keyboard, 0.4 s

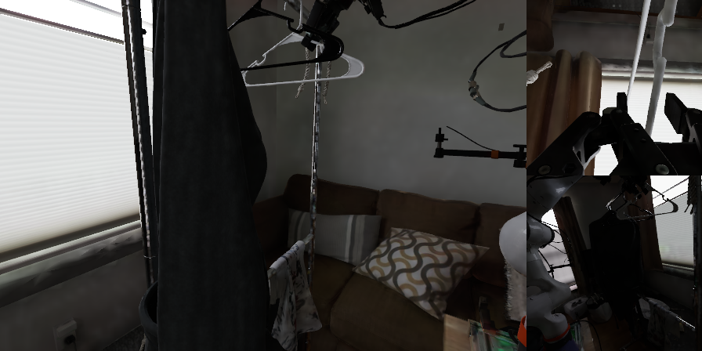R 128 -230 771, -52 79 32, -53 -1 -85, 38. Camera 838, 0 19 98, 100 0 0

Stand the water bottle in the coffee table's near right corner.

> d57 r18 s40 k1 e1 l1 x1
